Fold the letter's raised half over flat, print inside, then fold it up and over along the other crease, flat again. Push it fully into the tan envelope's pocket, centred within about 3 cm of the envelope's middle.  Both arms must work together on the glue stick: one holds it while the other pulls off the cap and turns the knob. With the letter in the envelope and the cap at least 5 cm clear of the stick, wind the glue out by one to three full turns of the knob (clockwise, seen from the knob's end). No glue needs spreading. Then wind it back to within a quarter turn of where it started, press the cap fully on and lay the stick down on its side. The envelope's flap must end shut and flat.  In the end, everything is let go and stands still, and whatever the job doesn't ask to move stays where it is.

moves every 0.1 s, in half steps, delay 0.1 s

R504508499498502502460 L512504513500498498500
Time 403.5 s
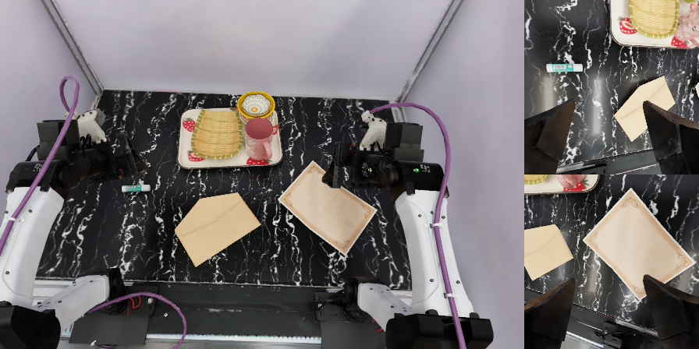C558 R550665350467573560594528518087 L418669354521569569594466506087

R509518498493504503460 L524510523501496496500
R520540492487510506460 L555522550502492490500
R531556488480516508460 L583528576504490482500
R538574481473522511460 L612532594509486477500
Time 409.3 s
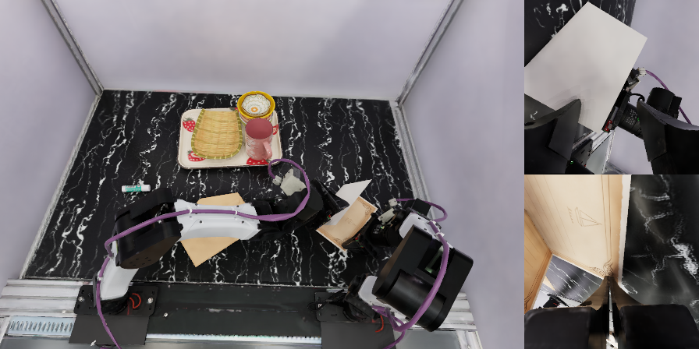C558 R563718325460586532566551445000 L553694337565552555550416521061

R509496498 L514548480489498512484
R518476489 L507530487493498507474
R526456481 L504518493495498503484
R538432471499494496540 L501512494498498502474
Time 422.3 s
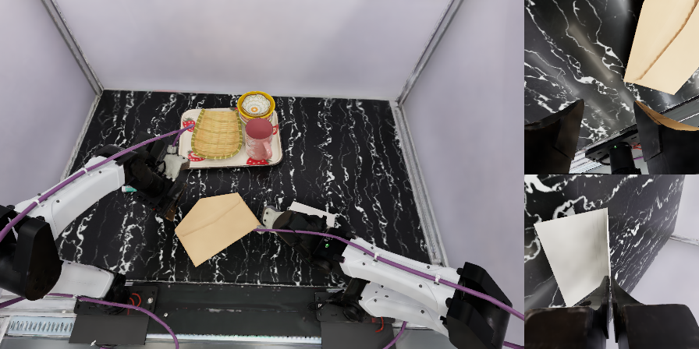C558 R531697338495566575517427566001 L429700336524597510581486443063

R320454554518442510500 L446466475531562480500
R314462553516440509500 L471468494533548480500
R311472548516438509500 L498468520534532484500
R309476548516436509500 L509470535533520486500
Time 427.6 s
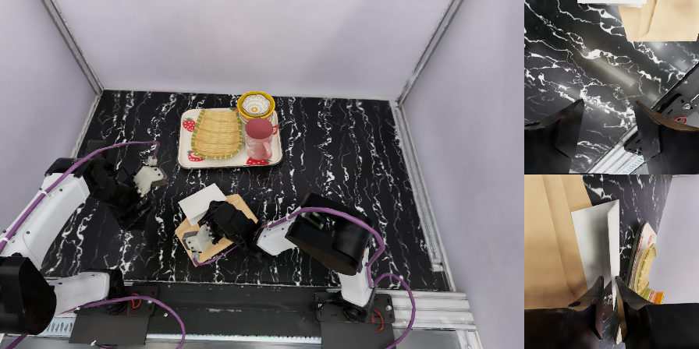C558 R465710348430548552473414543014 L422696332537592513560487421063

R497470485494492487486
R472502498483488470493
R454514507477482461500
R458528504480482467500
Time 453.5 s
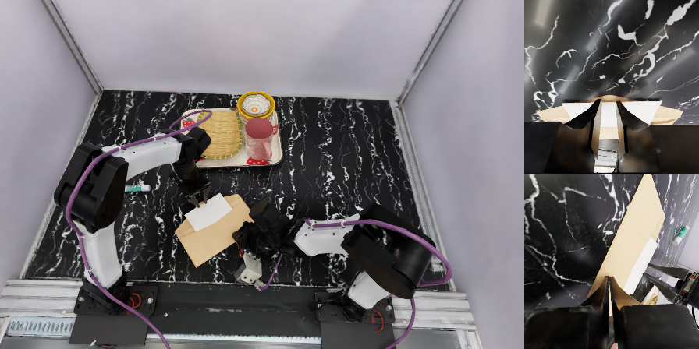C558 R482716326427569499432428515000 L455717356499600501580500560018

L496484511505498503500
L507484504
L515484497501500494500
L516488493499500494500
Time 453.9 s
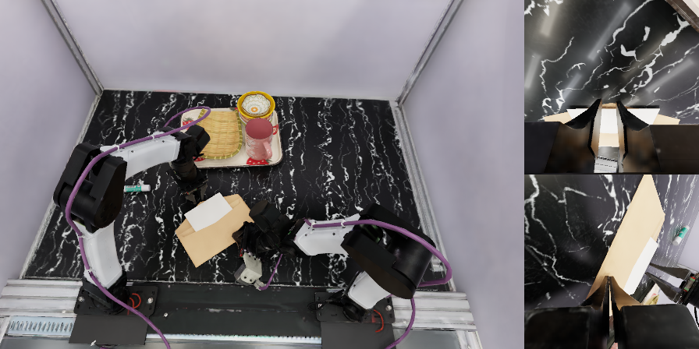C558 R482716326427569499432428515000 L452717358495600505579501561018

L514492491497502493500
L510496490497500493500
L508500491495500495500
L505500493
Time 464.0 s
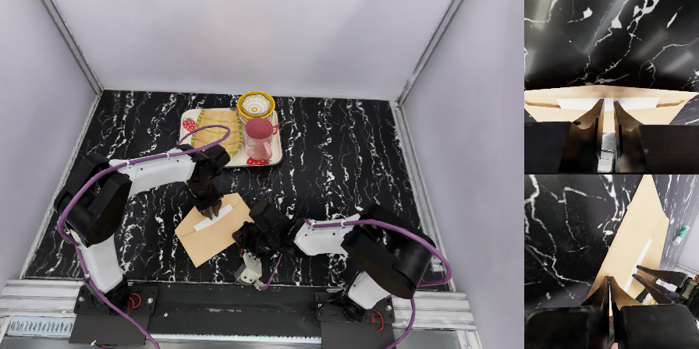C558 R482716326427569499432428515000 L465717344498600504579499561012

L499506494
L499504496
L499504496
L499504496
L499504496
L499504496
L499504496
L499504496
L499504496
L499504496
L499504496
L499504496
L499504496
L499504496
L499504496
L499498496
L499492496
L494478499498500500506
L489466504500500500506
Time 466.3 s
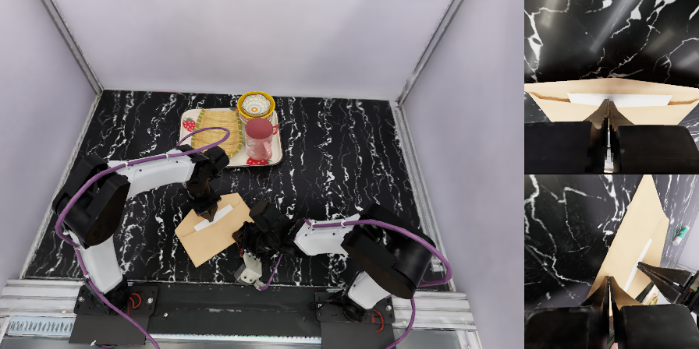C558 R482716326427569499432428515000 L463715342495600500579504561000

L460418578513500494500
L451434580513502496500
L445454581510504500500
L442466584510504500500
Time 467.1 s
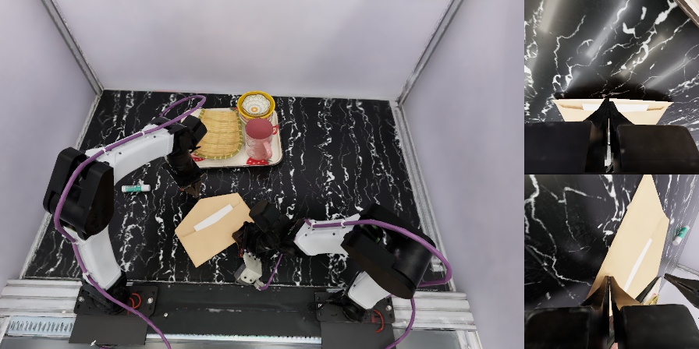C558 R482716326427569499432428515000 L452707357496600504579501562000

L492538531508502500500
L493550527508502500500
L490540529508500500500
L494520531511500498500
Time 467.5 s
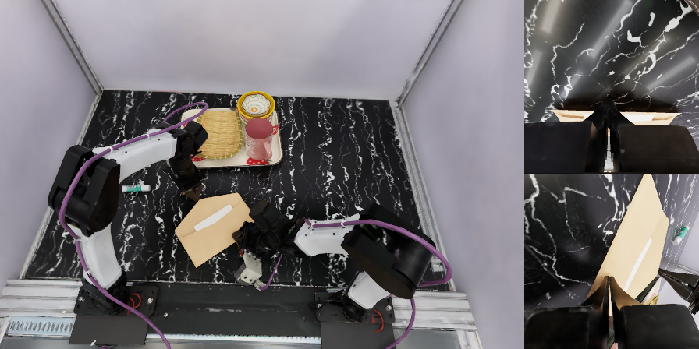C558 R482716326427569499432428515000 L451715356495600502579503561000

L501500527511500498500
L507490518511500498500
L514478501509500498500
L525466487509500498500
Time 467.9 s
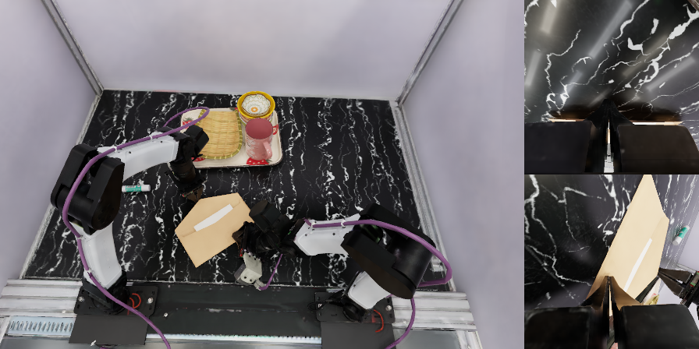C558 R482716326427569499432428515000 L452716356495600502579502561000

L535454476509498498500
L540442471511496496500
L540446465511494496500
L537456456509492498500
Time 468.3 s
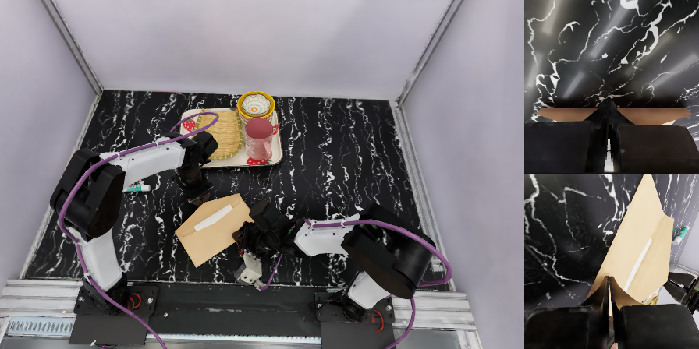C558 R482716326427569499432428515000 L458713350496600504581501558000

L535476456506492499500
L536490460506492499500
L527506475506492499500
L523514488509490498500
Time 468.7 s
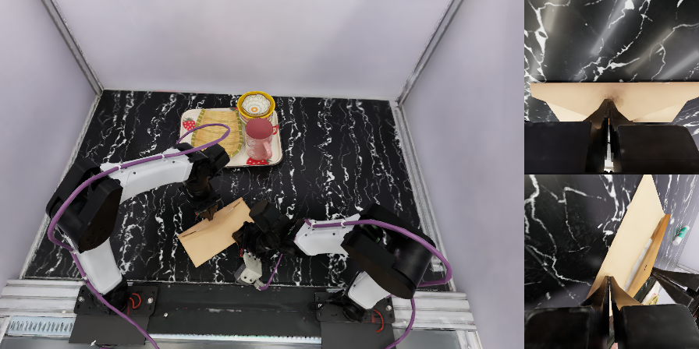C558 R482716326427569499432428515000 L464713340494600503582503558000

L517514507511490494500
L517516520511492494500
R500496500 L515506527512494492500
R500490500 L515506527511494494500
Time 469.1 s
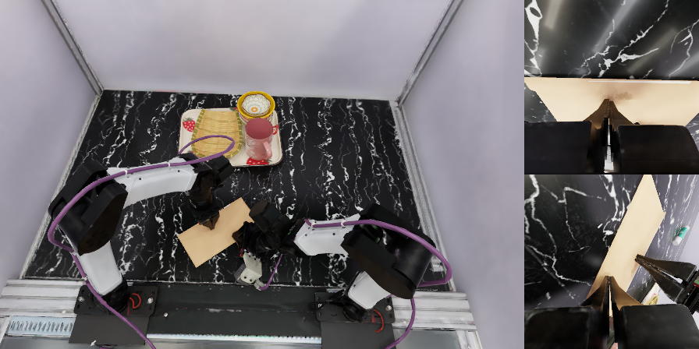C558 R482716326427569499432428515000 L465716335493600501581505559000

R502476500 L515506527511494494500
R500464500 L513506527511494494500
R495452503 L513498527511494494500
R486440509505498505500 L515490527511496494500
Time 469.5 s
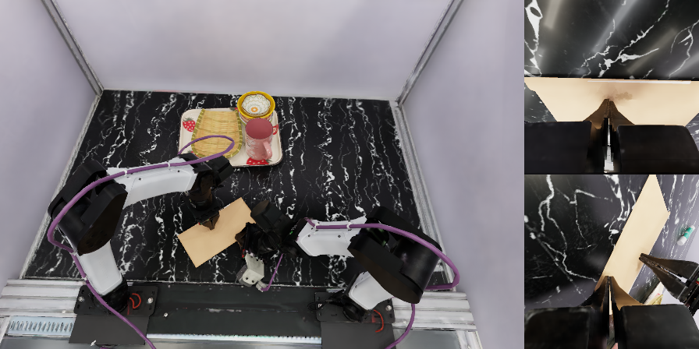C558 R485716324431572498429432518000 L465716335493600502580504559000

R475434515508496510500 L515472527511496494500
R461422523515496517500 L513456527511496494500
R447416532519494526500 L509440528511500494540
R442416535523494529500 L506424532511506494540
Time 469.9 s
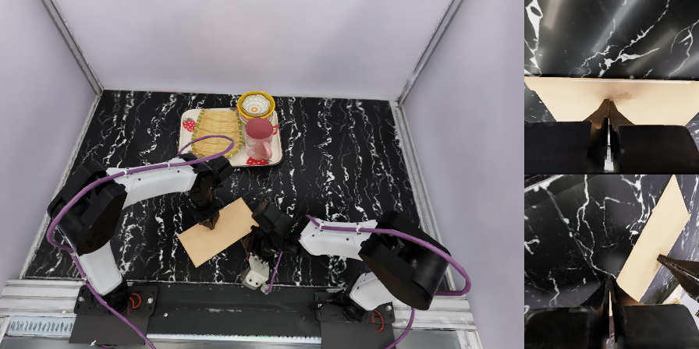C558 R491717321439579493423442525000 L465716335493600502580504559007

R435416538524492531500 L475414544509534496540
R433416540526492534500 L445412552507562497510
R431416541526492534500 L411420560502590498506
R431416541528492536500 L387426565500608500500
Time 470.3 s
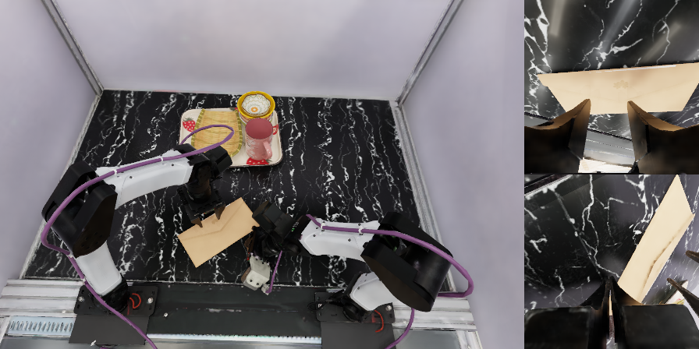C558 R491717321439579493422443525000 L462709339495600503589503546047

R433418540526492534500 L377432563498620500500
R438426537524492533500 L378436561498628498500
R447442528521492529500 L378446561499632496500
R461462521516494522500 L375454565501634496500
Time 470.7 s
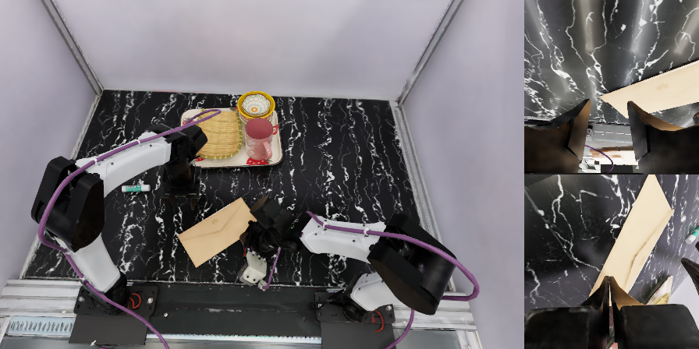C558 R487711324434575497426436521000 L444704346494600500600506498047

R471474513511494516500 L377466567501636494500
R478482508508496512500 L378474572504636493500
R485486505504498509500 L381486574504636491500
R491492504503500505500 L383498575504636491500
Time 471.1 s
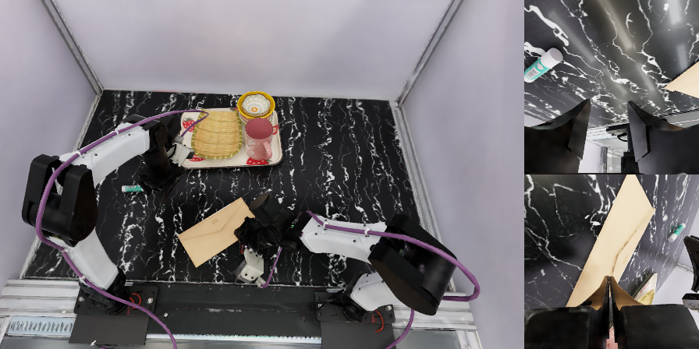C558 R483708325430571499430431516000 L425702352494600498582503443047

R496498501 L388512572504634491500
L392524570504632491500
R502504498 L419524559504608491500
R504506499 L443518552506586491500
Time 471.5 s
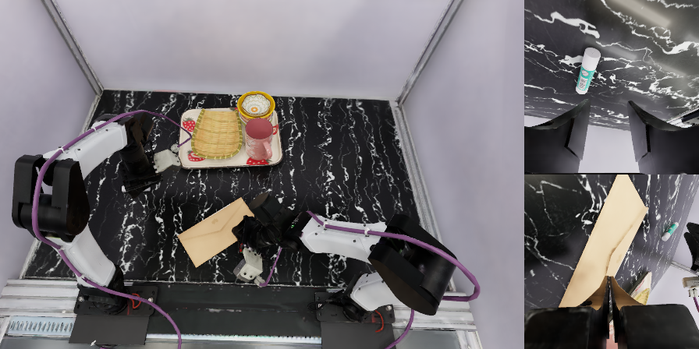C558 R482707326428569500431429515000 L407705358496600497538499408047

R504506499 L473510542508556491500
R504506499 L489502533508536491500
R504506499 L497498526507520493500
R504506499 L498496522505510493500
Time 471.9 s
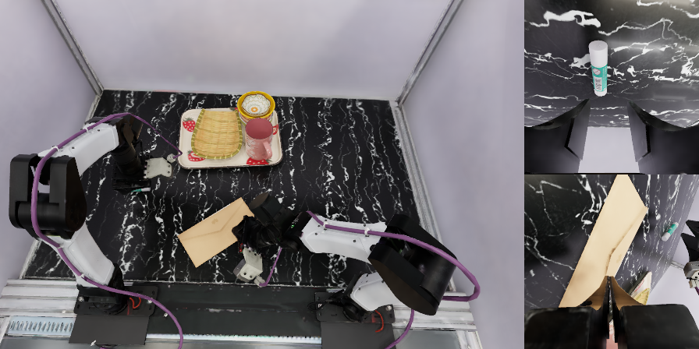C558 R482707326428569500431429515000 L402707362497600498511498401047

R504506499 L496496518505506493500
R504506499 L495496515505502493500
R504506501 L497494516505500495500
R504506499 L496494511
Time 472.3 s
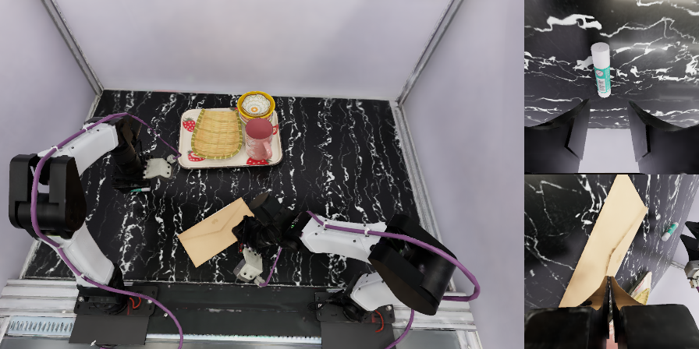C558 R482707326428569500431429515000 L402707363499600499508499400047

R504504499 L498494510
R504506499 L500494510
R504504501 L500494508
R504504501 L500494508
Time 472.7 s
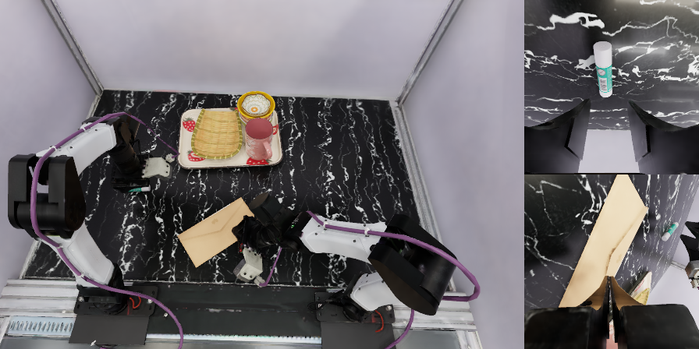C558 R482707326428569500431429515000 L402707364500600500508500400047

R504504499 L499496504
R502504498
R502504498
hold
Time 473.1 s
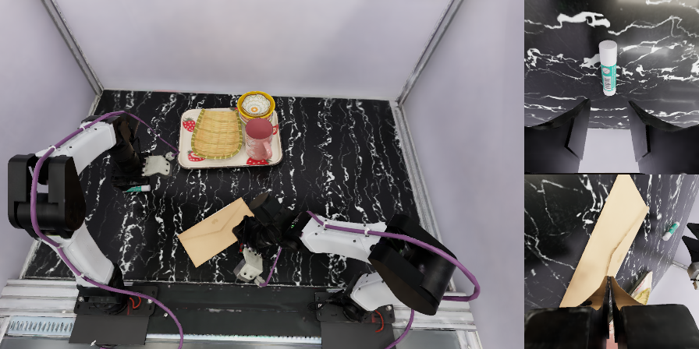C558 R483707326428570500431429515000 L402707364500600501508501400047

hold
L502512498
L504524499
L508544502
L513560498
R505500505491510502540 L512562492
R511496508485520503540 L510554492
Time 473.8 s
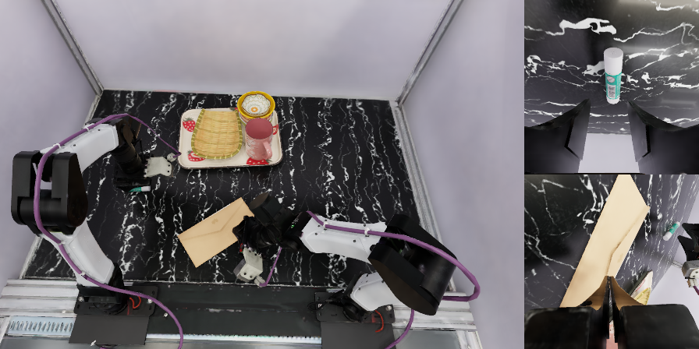C558 R483707326428570500431429515003 L402712366500600501508501400047

R524486521464548509540 L509534494
R536476534446572514528 L509520494
R547464542431594521524 L508514489
R547458540422604525514 L509512487
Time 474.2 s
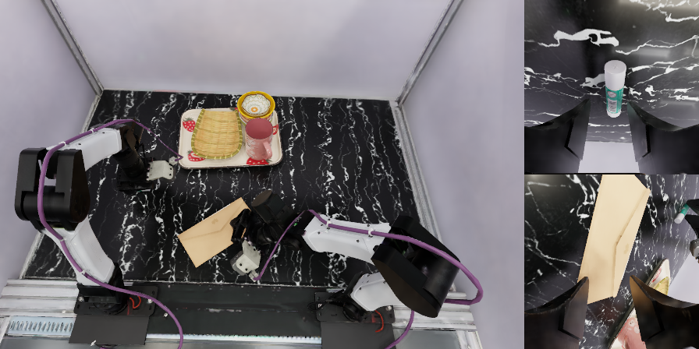C558 R487705330426567506443433547066 L402716366500600502509502400047

R547460530415608530500 L509512485
R544464525410608533500 L507510485
R541462520407608539500 L505504493
R537460518408606543500
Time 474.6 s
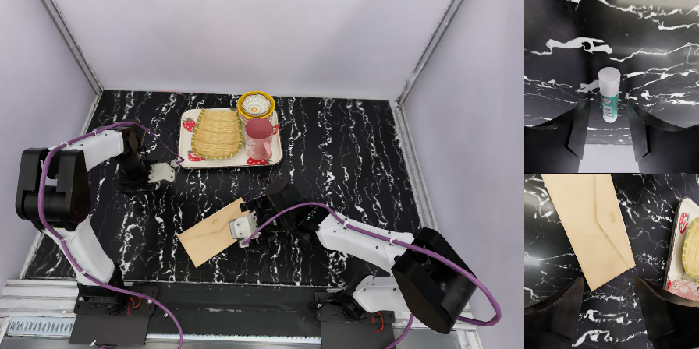C558 R493700334424563518481452586066 L403717365500600500508500400047

R531456516407604547500 L500498500500500500460
R526452515408602551500 L498498500500500500460
R521450516409600557500 L498498500500500500465
R517446518410600562500 L498498500500500500482
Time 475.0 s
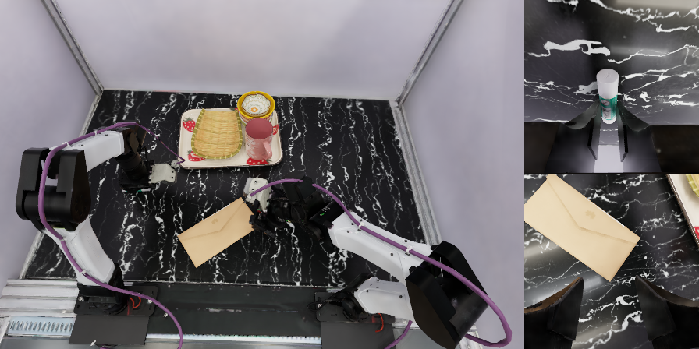C558 R498695337424558531534494594066 L404717364500600500509500400018

R514440521413598568500 L498482500500500500482
R513436525414596573500 L498466500500500500482
R512430531417592577500 L502438502
R513424537421590582500 L502408509504502499490
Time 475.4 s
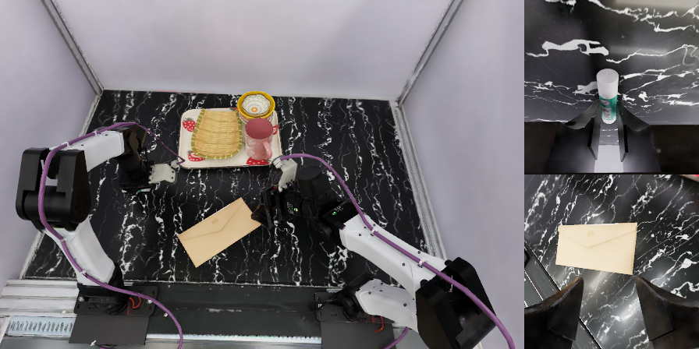C558 R502689340427552545568550553066 L404717364500600498509498400018

R514420544424588587500 L534398535521508496490
R517416546425586591500 L563404553536514493490
R524412552428584596500 L606428570549522487490
R530408553432582599500 L634446586559526481490
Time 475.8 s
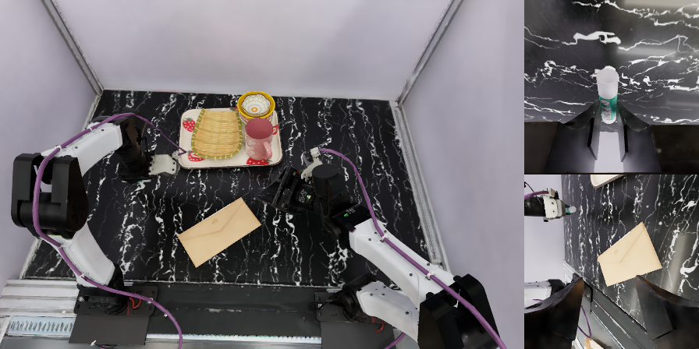C558 R505681344431545556553585496066 L410705369501600509502509400018

R531416549444570587500 L653456592567526472490
R526426544456558577500 L660460587568526467490
R518444532475538552500 L666450578569526461490
R512462523489522533500 L673434573572528455490
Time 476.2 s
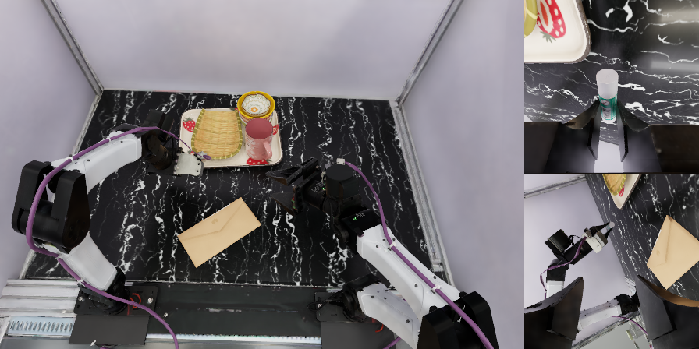C558 R509673349435539565517591462066 L430704376513595530490531406018

R507470516501512516500 L676416559573528451490
R506474513508508510500 L681402546572530447490
R504476513511504506500 L680390528569532442490
R501478515513504505500 L679382513567532440490
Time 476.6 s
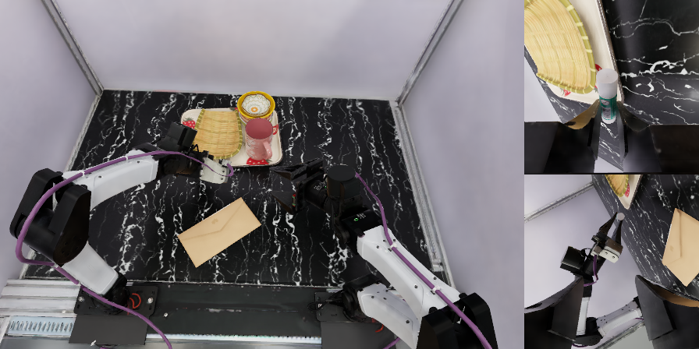C558 R509672350435538566506589455066 L455700379535580549483556419018

R491484523512502502500 L671376491563534437490
R482496529510502502500 L666368474562534433490
R473508535506502501500 L646366464556532434490
R468508540 L628362462551530437490
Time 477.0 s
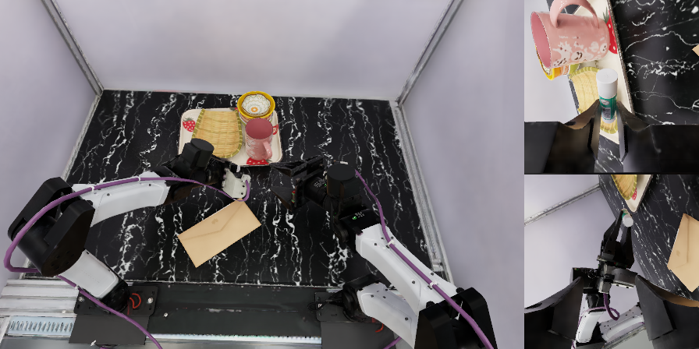C558 R509672353436536568504590457066 L479694374560559555484576437018

R467496530508498502500 L587376481541520449490
R473484525512498502500 L554392496532510460490
R482470519514498503500 L527412507524504470490
R483464515514498503500 L515428509519502477490
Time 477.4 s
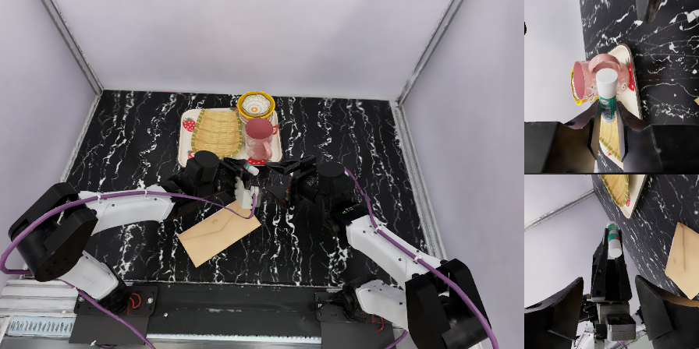C558 R506677356437538568505589455066 L491686369574540554491585448018

R486466511512498502500 L511436506516502481490
R486468509510498502500 L509442504514502482490
R486470509510498502500 L509444504514502482490
R486470509510498502500 L509448506511500484490
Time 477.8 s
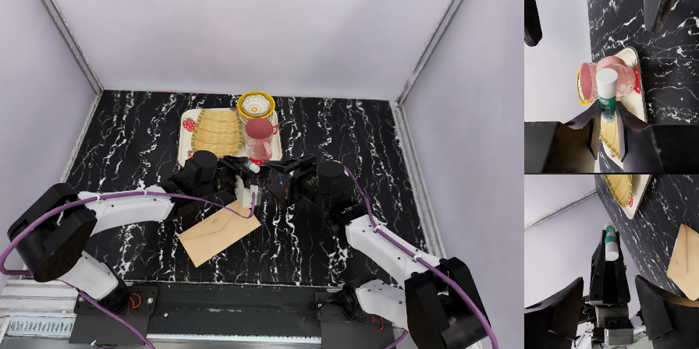C558 R506676357437537569504590456066 L492682369576535555495587451018

R488474508510498502500 L507462505509500487490
R493486505506498501500 L504480503505500495490
R498496502 L502494502
hold
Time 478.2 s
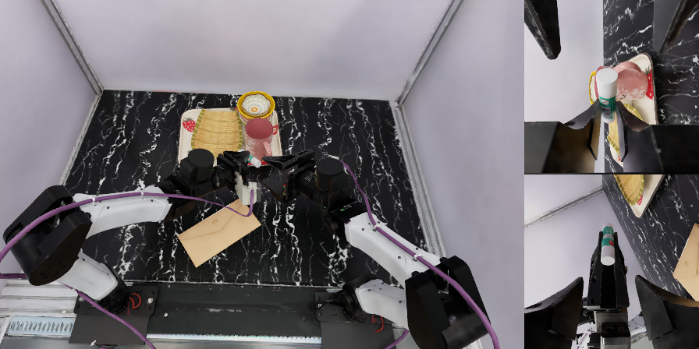C558 R504672358436533570503591459066 L493677370577529556500589455018

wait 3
R496500507
R493500515
R492500521
R491500523
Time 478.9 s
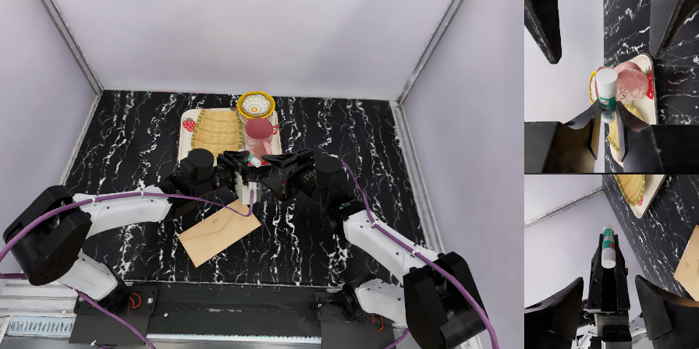C558 R504672360436534569503591459066 L493677370578529556500589455018

R490500520
R488502518
R489506516
R485508515
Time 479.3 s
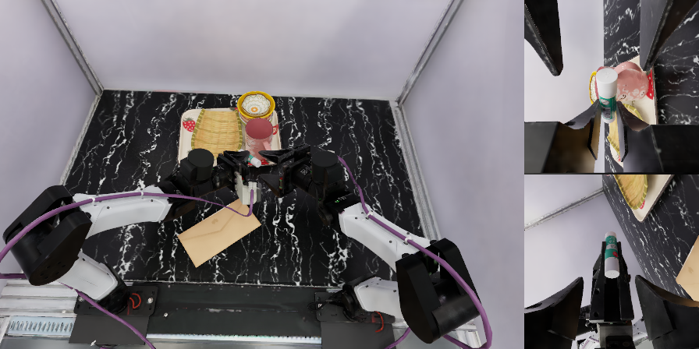C558 R502673363436534569504591459066 L493677370578529556500589455018

R484510517
R484512519
R491508515
R496502507
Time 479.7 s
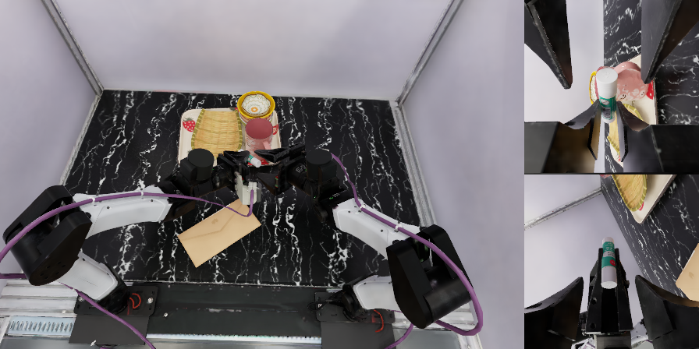C558 R499676365436535568504591458066 L493677370577529556499589455018

R499494504
R500494502
R500496500
hold
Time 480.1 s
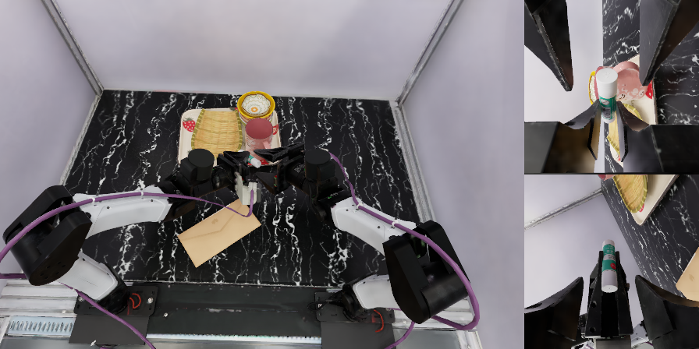C558 R499676366436534569504591459066 L493678370577529556499589454018

hold
hold
hold
R502500498500502500460
